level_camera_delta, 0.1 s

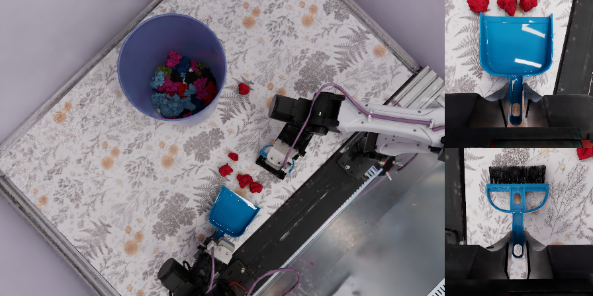R 189 901 60, -19 89 -42, -83 8 55, 18. L -14 930 -214, 42 58 70, 85 1 -52, 21. Camera 970, 0 100 4, 100 0 0

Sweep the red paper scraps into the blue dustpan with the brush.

R482499493502498508482 L499508502495500503479
